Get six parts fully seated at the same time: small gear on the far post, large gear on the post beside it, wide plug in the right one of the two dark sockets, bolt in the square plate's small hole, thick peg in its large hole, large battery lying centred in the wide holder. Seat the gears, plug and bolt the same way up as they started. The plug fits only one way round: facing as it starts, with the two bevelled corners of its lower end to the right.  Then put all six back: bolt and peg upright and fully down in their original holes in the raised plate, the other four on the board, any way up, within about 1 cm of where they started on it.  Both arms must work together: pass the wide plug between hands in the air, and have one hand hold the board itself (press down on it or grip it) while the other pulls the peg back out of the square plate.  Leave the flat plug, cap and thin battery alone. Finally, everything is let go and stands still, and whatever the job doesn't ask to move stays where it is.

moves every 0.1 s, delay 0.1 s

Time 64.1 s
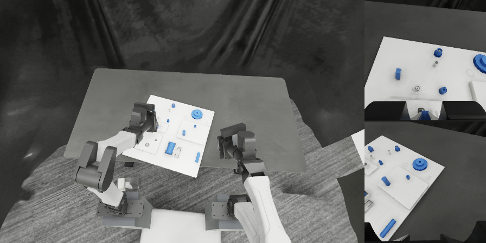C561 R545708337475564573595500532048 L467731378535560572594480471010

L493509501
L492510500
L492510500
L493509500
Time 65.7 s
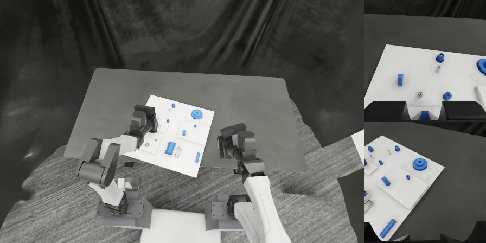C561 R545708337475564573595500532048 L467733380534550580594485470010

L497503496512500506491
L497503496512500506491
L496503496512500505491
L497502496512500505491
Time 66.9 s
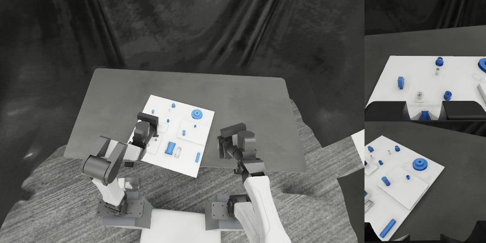C561 R545708337475564573595500532048 L467734379529536589595499469010

L499501498
L499501498
L499501498
L499502498
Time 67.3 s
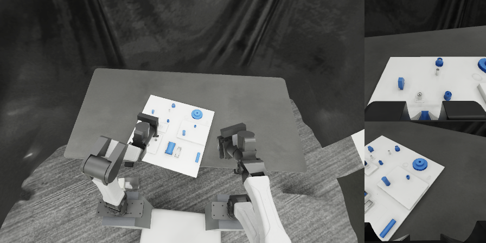C561 R545708337475564573595500532048 L467733379530534589595500469010

L499502498
L499502498
L499502498
R493501504499499500489 L499502499499500501516
R485502509499498500489 L499502499499500501516
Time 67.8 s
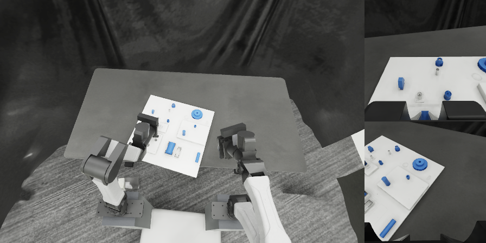C561 R545708337475564572595500532045 L467733379530534589595500468010

R474503517499497499500 L499496497499500500516
R468501524500496499507 L498490495
R470496528 L498486494
R470491532504499500500 L497476494
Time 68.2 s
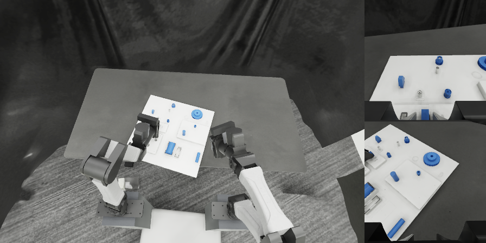C561 R536714338471570565592502539036 L467733378529535589595501468026

R468489534505499501500 L495472493501501499500
R464490536504498501500 L494471491
R475491528504500501500 L495482493
R475492527504499501500 L489485493497501501500
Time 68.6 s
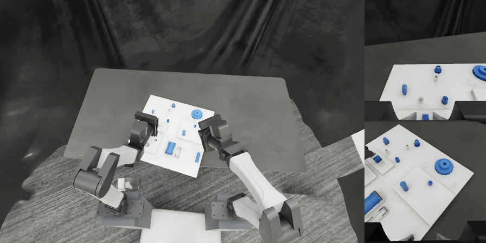C561 R526715346469572562590501544036 L466724377530532590595501468026

R472493527503498501500 L482486492496502501500
R464495531503497501500 L477478492497502501500
R471494524503498502500 L485479495499503500500
R473498523503498502500 L488487494497507501500
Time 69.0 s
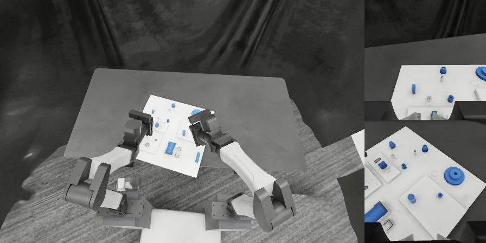C561 R517716352467573560588501548036 L460718375528533590595501470026

R472501525502498501500 L488495493495511503500
R469504528502497501500 L485493493495513503500
R471510524502497501500 L480489493495517504500
R477512519503498501500 L478487491495523505500
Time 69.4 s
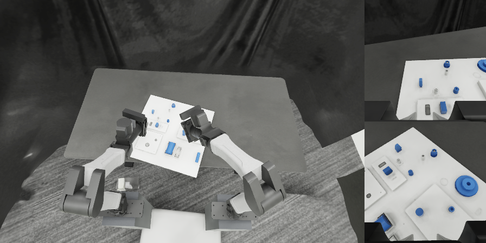C561 R509720357465574557586501551036 L453719373532539586593502464026

R485511516503500502500 L475489488494527505500
R488509515504501502500 L475493483493530506500
R491508515504501502500 L478496479492532506500
R492510513504501502500 L480499477491533505500
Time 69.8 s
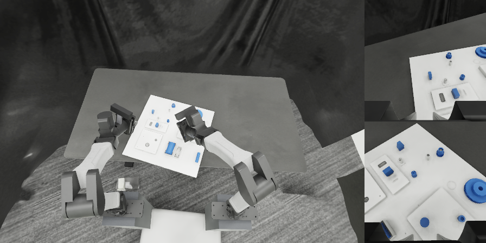C561 R505725360464574557585501553036 L440715372544546577585506448026

R493514510 L479504476489532505500
R494517508 L479505473488532504500
R495517506 L480504472489530504500
R496514506 L484502473491527502500
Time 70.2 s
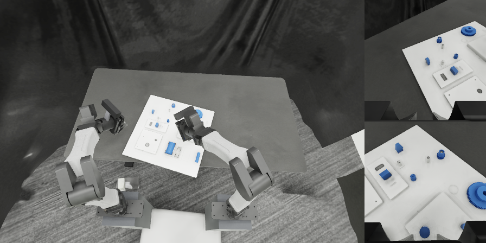C561 R503729363463573558585501553036 L429715370557556559568507427026

R496511505 L489500473492523501500
R497506504 L492499476493520500500
R498504503 L494497480495516500500
R498504502 L494495485496513499500
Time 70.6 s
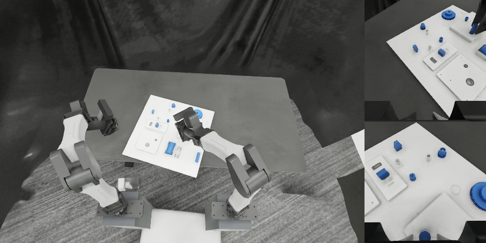C561 R502732364463572558585501553036 L423717365566563541551503414026

R499504501 L494494489497510499500
R499504500 L493495492498508499500
R499505500 L494495494499506500500
R500504500 L493496495499505500500
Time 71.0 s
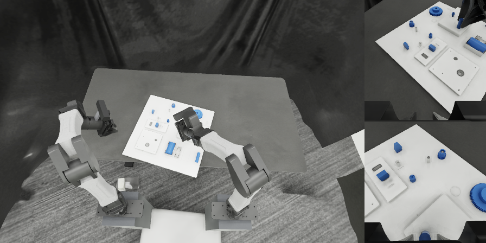C561 R502732364463572559585501552036 L421716362569564532542500409026

R500503500 L492496496498505501500
L490496498499504501500
L491497498499503501500
L494497498
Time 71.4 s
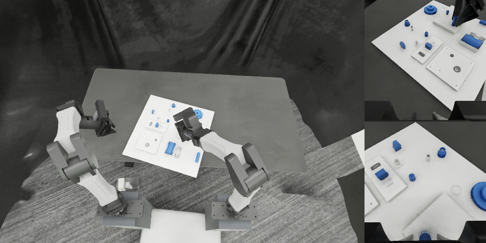C561 R502733364463572559585501552036 L419716361571565528537500407026

L496497499
L496497501
L496497502
L495497502
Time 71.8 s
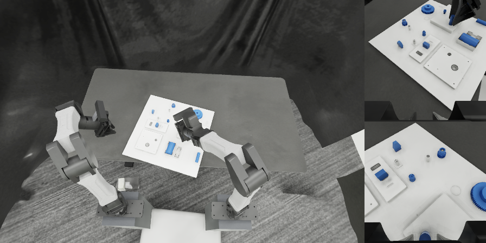C561 R502733364463572559585501552036 L419716361571565527536499407026

L496498502
L497499501
hold
hold
